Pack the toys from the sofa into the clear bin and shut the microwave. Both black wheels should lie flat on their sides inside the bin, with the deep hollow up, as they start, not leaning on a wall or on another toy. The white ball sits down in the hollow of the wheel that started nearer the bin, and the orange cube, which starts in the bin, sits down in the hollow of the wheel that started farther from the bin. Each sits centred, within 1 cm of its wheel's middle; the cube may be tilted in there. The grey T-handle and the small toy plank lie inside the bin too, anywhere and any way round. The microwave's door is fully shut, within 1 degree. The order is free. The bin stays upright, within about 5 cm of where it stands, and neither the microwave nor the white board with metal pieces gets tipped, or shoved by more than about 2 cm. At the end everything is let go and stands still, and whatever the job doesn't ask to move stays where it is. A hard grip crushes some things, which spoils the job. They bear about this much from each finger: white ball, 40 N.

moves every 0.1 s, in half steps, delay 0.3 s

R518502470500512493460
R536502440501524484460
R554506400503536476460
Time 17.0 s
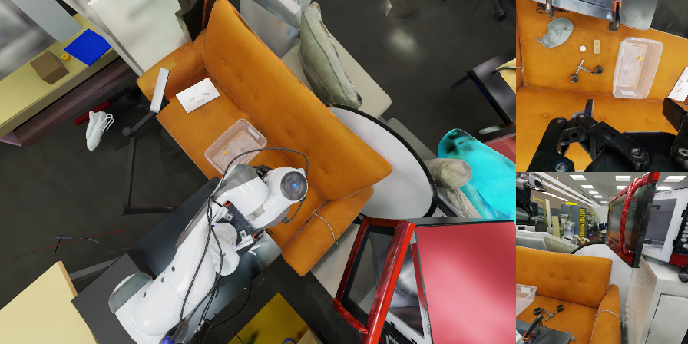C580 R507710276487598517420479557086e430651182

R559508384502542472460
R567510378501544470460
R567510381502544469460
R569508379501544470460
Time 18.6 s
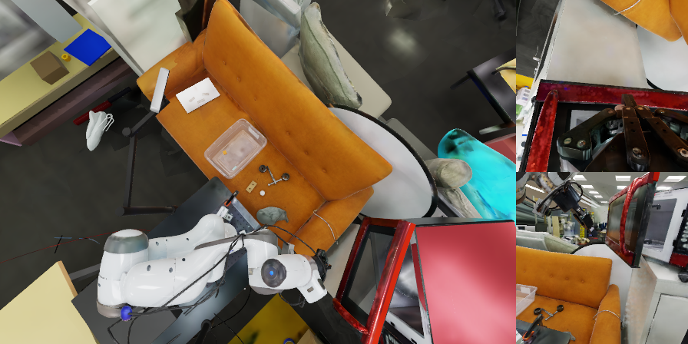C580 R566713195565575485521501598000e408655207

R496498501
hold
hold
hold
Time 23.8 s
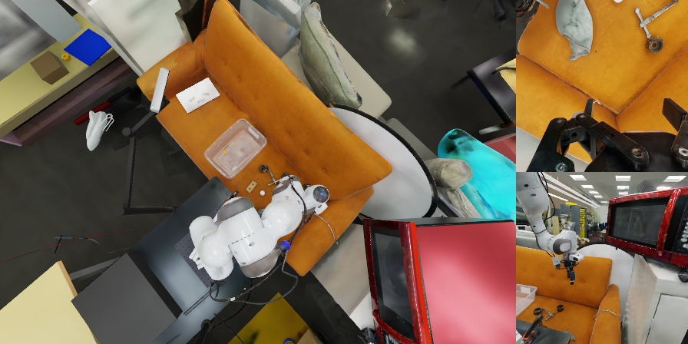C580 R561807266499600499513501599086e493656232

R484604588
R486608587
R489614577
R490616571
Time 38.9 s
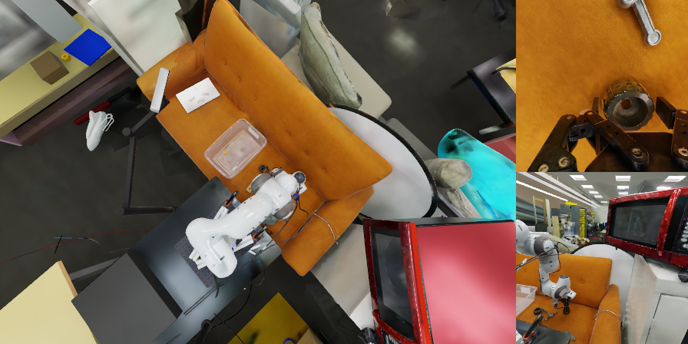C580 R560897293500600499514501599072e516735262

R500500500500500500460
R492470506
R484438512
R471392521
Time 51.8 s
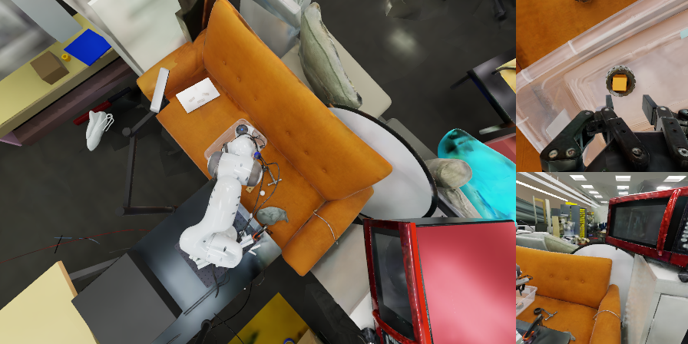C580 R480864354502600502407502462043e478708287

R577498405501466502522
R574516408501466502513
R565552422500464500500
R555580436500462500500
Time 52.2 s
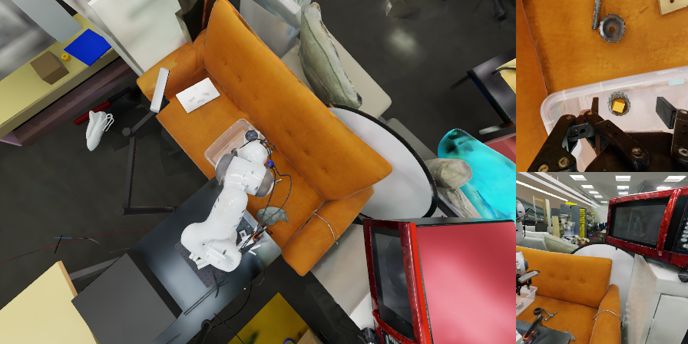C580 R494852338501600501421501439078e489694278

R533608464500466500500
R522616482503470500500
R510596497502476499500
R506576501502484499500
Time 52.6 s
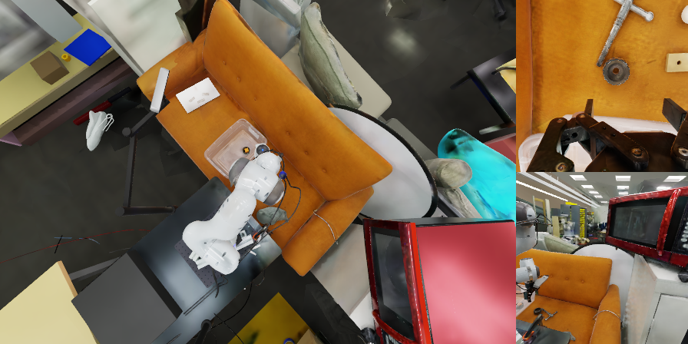C580 R506861323500600500438500422086e498698274

R503532505502492499500
R502506503
R502494499
R500496497
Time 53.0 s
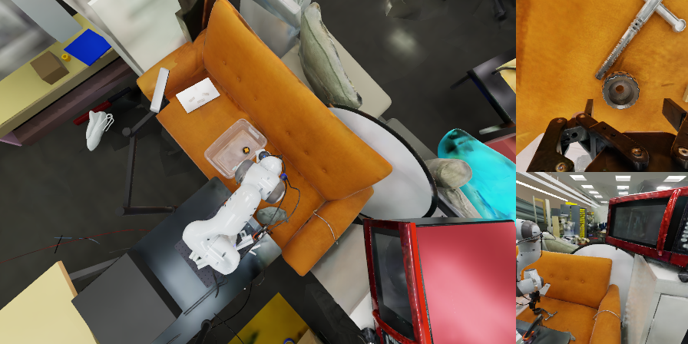C580 R509883321500600501453501412086e502718276

R498498497
hold
hold
hold
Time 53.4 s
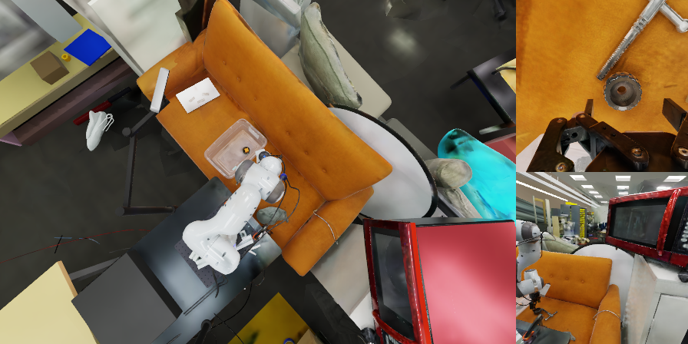C580 R509883321500600501453501412086e502719276

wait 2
R503526500
R504550502
R502562503
R501552504
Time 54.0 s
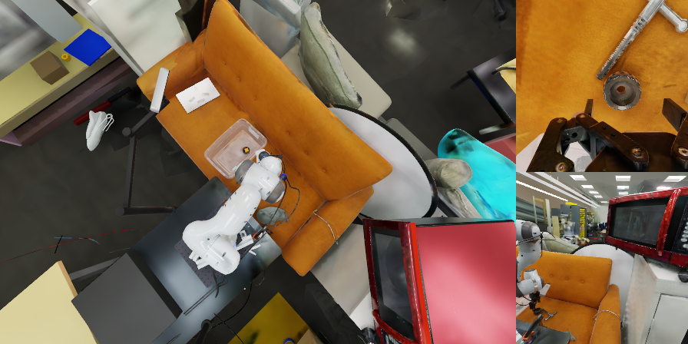C580 R509883321500600502453501412086e502719276

R503530505
R502522503
R501514502497500500460
R500508503497500500460
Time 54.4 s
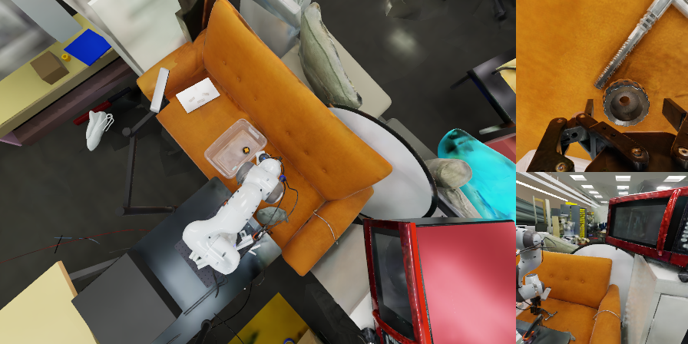C580 R510893321500600502453501412086e502729276

R500502503500500500460
R498502501500500500460
R500502500500500500460
R500502500500500500460
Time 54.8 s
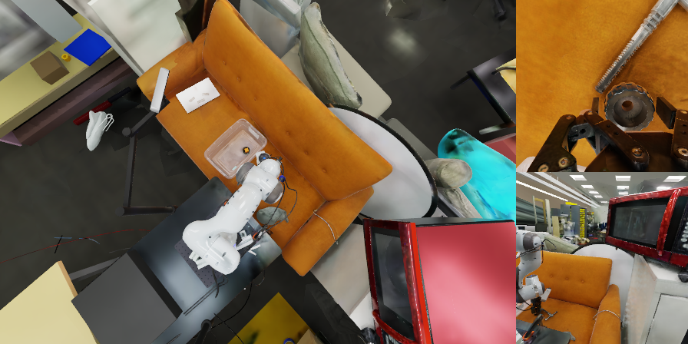C580 R510895321500600501453501412068e501731276

R500502500500500500460
R500470500
R500436500
R500384500500506500490
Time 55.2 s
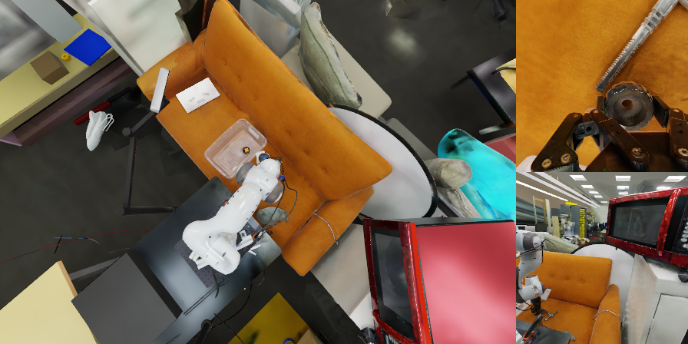C580 R510895321500600501453501412062e501730276

R498360497500512500490
R488354501498514501490
R480360507498516501490
R461374528498522501490
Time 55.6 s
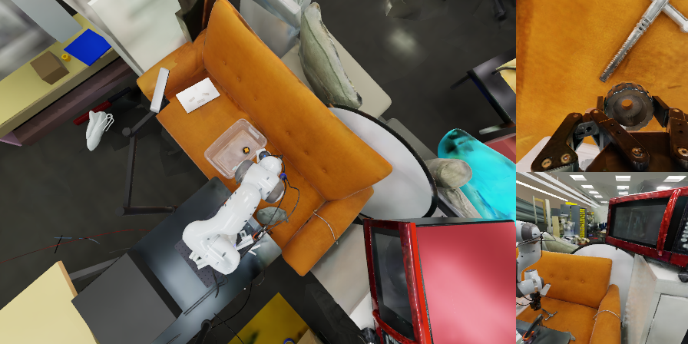C580 R510880322501600502450502413062e501716276

R444384542501526502490
R417434569500524500490
R405478583500524500490
R397530593500522500490
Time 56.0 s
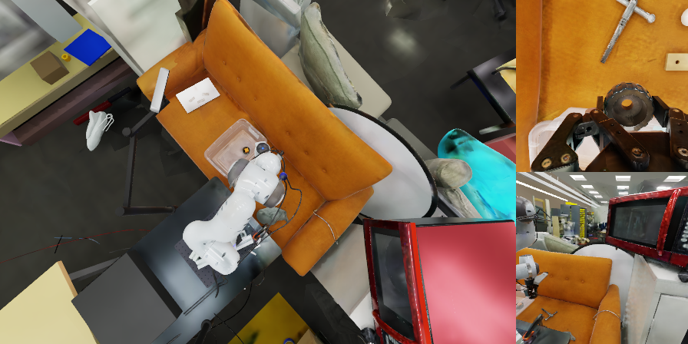C580 R505852326500600502438502421062e497693272

R406548592500520500490
R421564586499518498490
R425570584500516500490
R427584580502516499490
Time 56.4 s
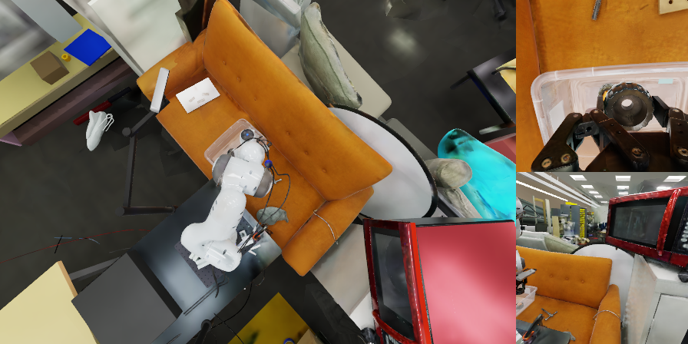C580 R484849343500600502426501433062e484692279

R432592576502518499490
R452594557500512497490
R471592543499508498490
R496584522
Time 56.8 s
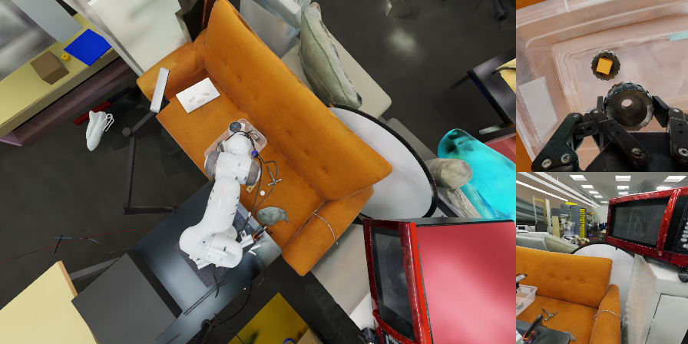C580 R467865359500600502418501443062e474710288

R504582512
R502556506
R500532507
R500506507
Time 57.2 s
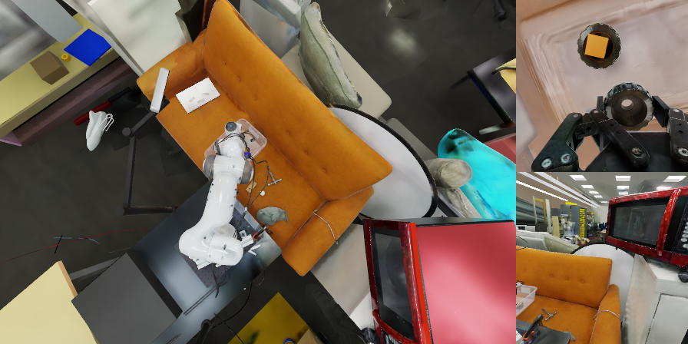C580 R461884365501600501415501447062e467731291

R501500504
R498502501501500502515
R500502503502500499515
R500500503502500499515
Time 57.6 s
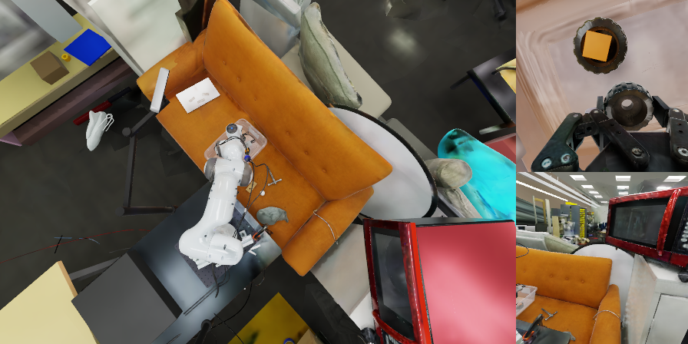C580 R462891366501600501415502447062e466740290

R501498504500500500509
hold
hold
hold
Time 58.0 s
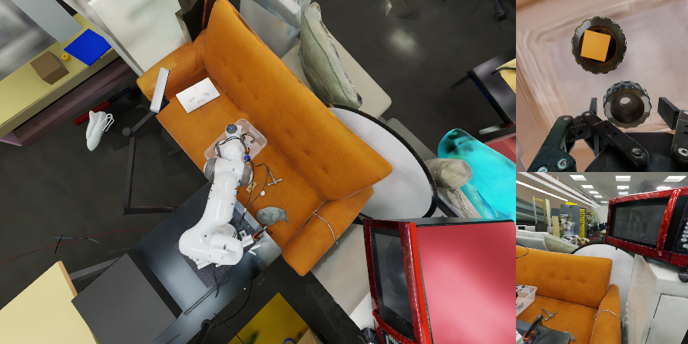C580 R461891366501600501415502447077e466740290

hold
hold
hold
hold
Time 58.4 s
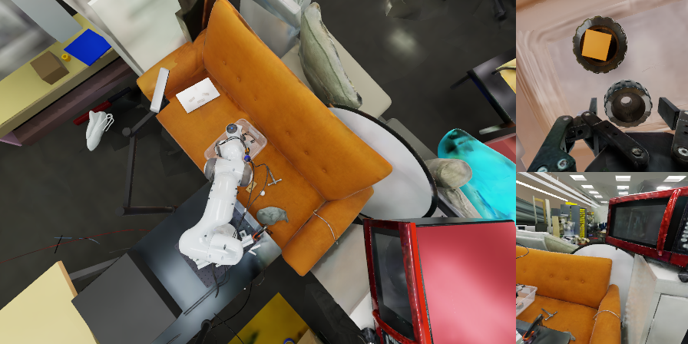C580 R461891366501600501415502447077e466740290

hold
R505472489
R509444481
R519402464500514500500
R523384454497528500500
R530384439494538502485
R535390433491542501485
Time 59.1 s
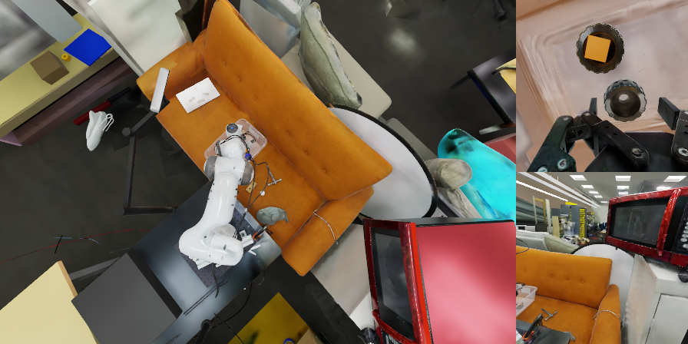C580 R463884364501600501414501449077e468731290

R548408419491546501487
R554418410493548500500
R559440401494548502500
R566454396494548502500
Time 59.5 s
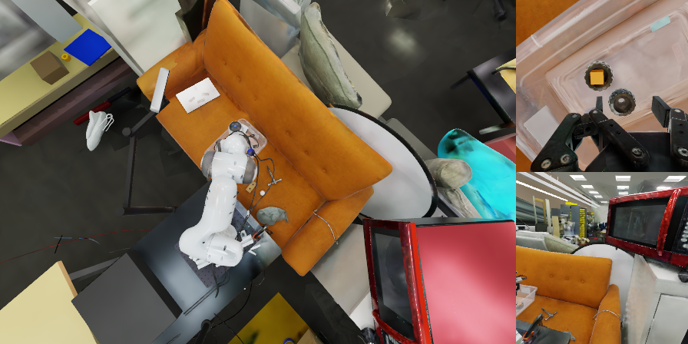C580 R469860353500600497403499475063e472705288

R571478393494548502500
R572492394494546502500
R566512393494544502500
R566520393496546501500
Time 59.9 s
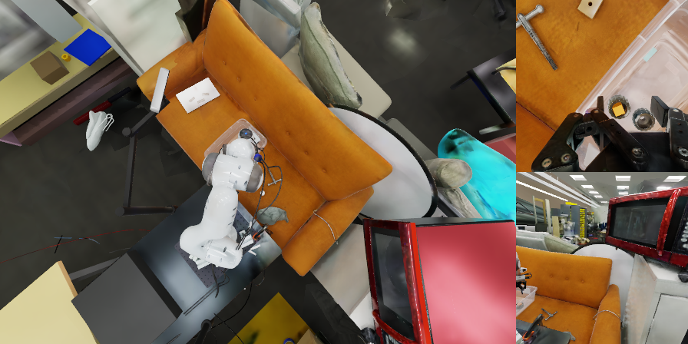C580 R482849333496600492401497511062e478688280

R560536395496546501500
R551550397494546502500
R545568404494544502500
R542576408496542501500
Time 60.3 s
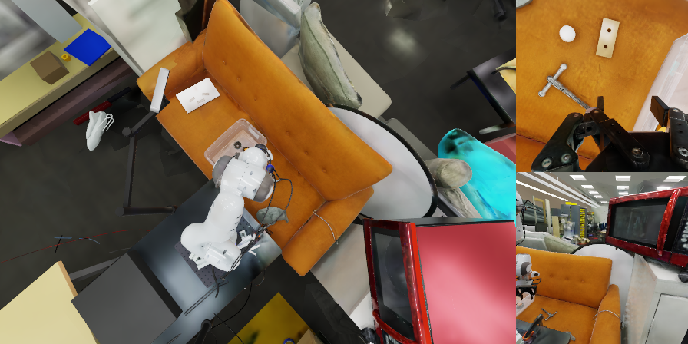C580 R495851313492599489409497541062e487685274

R533584415496542501500
R528588419496540501500
R520576439496532501500
R515560455497524500500
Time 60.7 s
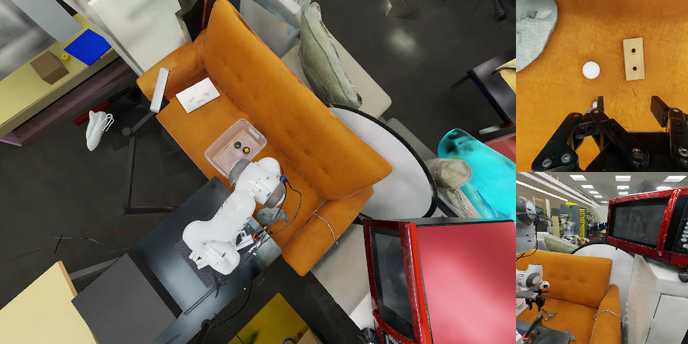C580 R505866290486598488430499571062e500696271

R508526484499512498500
R503506498
R500494503
R500496497
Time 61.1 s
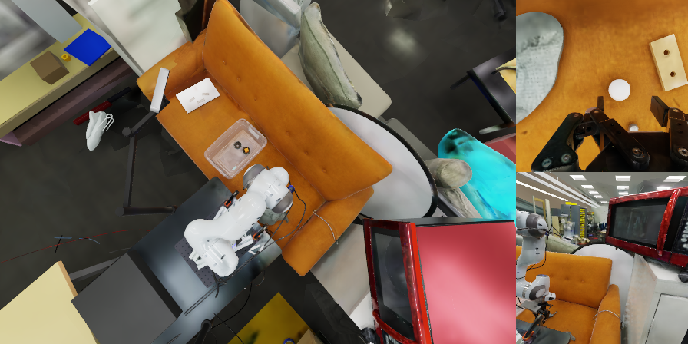C580 R509880278483598488445501584062e510709268

R501496494
R503498498
hold
hold
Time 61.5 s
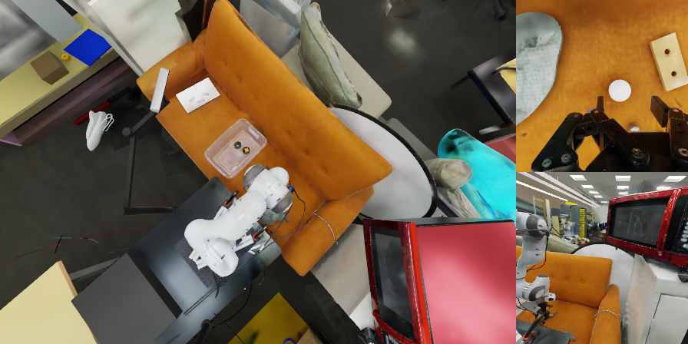C580 R509881278483598489446501584062e510710268

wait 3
R497524495
R491550491
R491560491
R495550496
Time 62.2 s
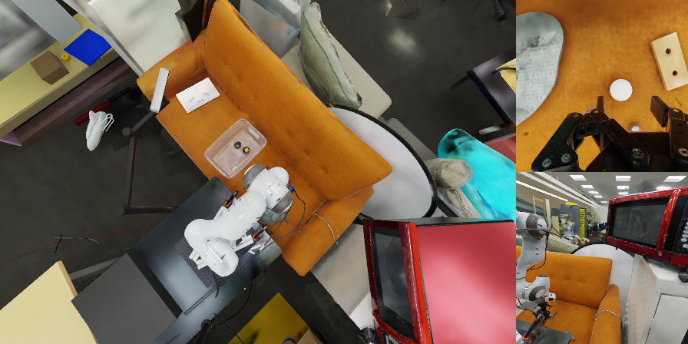C580 R509881278484598488446501584062e510711268

R498526501
R498520501
R497514500498500501460
R500508500500500500460
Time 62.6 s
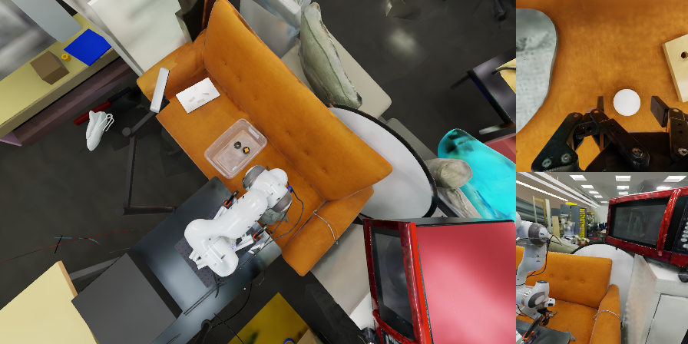C580 R507890276484598488447501585062e510720269

R501500502500500500460
R500500500500500500460
R500500500500500500461
R500500500500500500465
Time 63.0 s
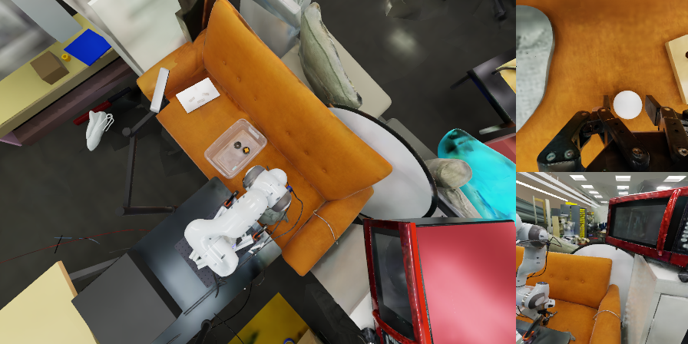C580 R507893276484598488447501585043e510722269

R500500500500500500465
R505468504500500500465
R512436506
R518390514502498499490
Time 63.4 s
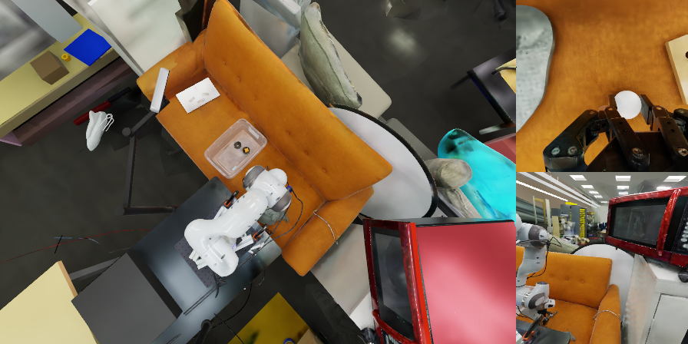C580 R507893276484598488447501585034e510721269

R516372518
R503370535503496498490
R490376551504494495490
R467400578503494493490
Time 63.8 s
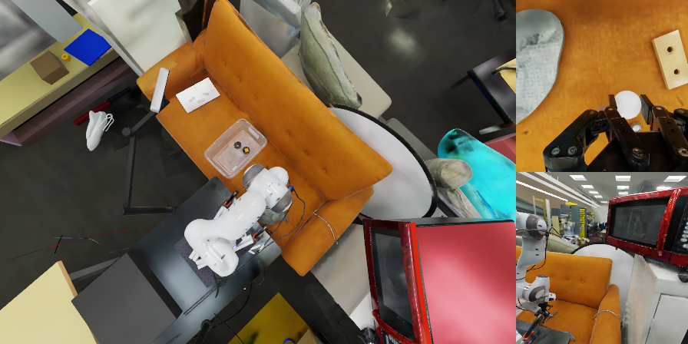C580 R510881278485598489446501584034e509711268

R450418592503494493490
R441452606503494493490
R436472607502496496490
R433492609502496496490
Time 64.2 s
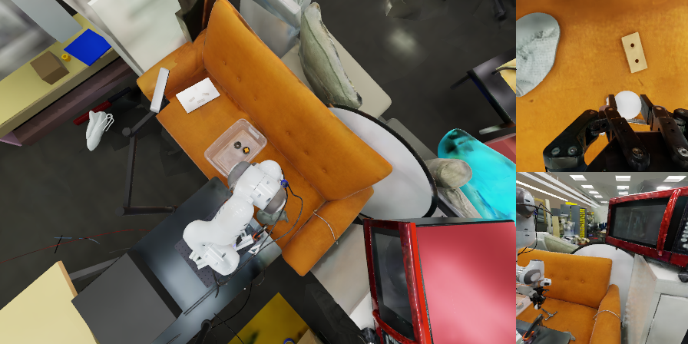C580 R507853292489599492442500582034e497685268

R434500614502496496490
R430506612501496494490
R431508613501496494490
R431512613502496496490
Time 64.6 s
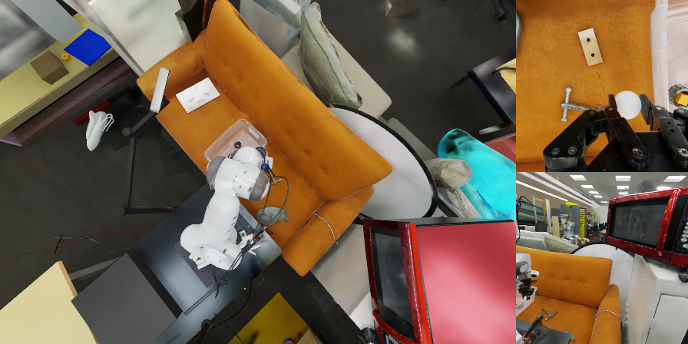C580 R494847312492599494440500580034e482681274

R434520611502496496490
R439540610504496495490
R440554609503496493490
R448580596503496493490
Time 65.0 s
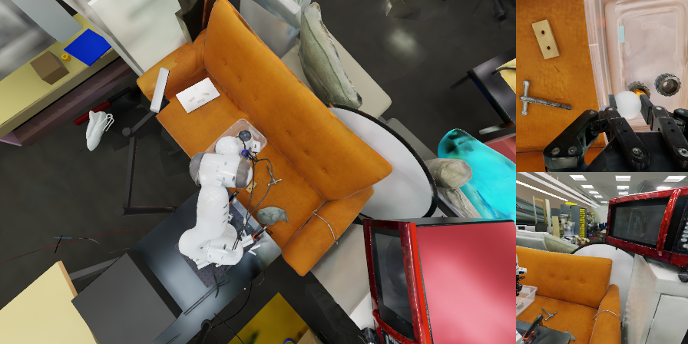C580 R478848336496600495437501578034e467686282

R458594586503496493490
R479592560502496496490
R489578543502496496490
R500536520
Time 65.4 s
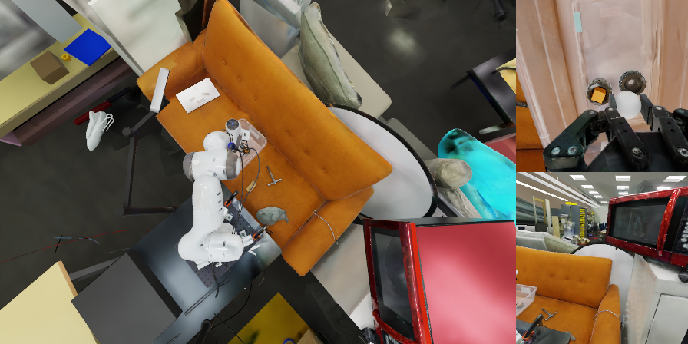C580 R463861360500600498434501575034e455705290

R501510509
R503496500
R504498499
R503502498
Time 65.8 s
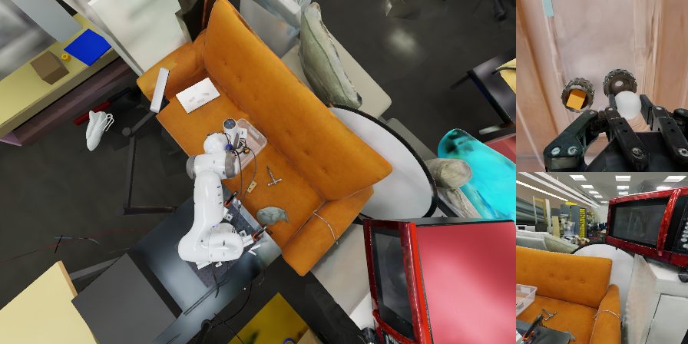C580 R460874367502600500433501574034e452722292

hold
hold
hold
hold
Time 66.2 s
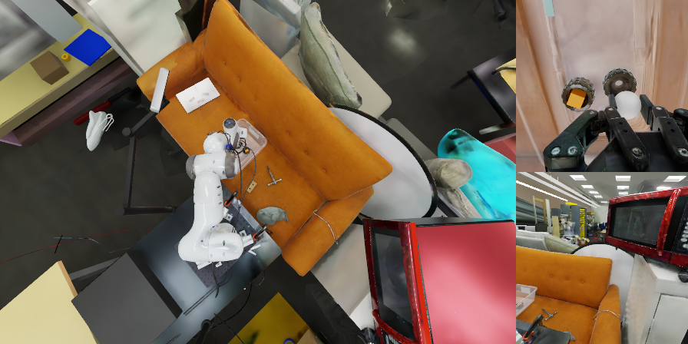C580 R460873367502600500433502574034e452721292

R502526499
R502550499
R503554500
R501536504
R499516506
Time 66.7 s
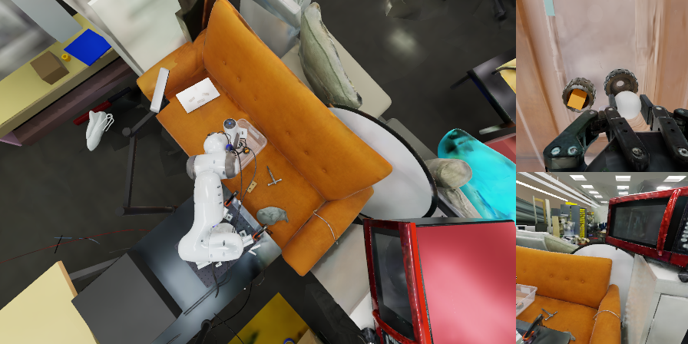C580 R461876366502600499433502574034e452723292

R497518502
R498516501
R498508501
R500498503500500500515
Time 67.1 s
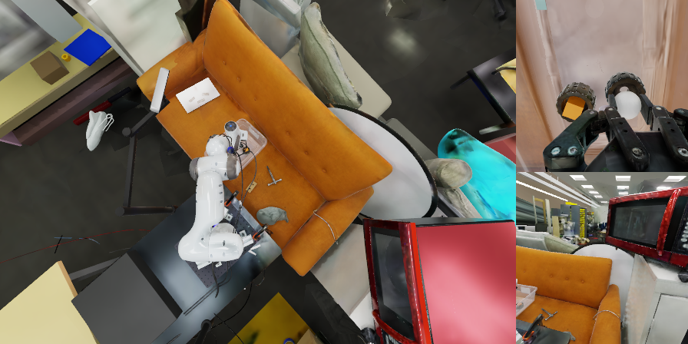C580 R461883367502600500433502574034e452731292

R498500501500500500515
R500500500498500501515
R500500500500500500510
hold
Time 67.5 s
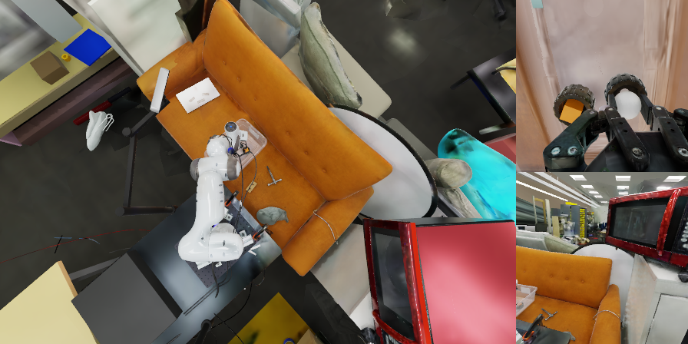C580 R461885367502600500433502574037e453733292

hold
hold
hold
hold
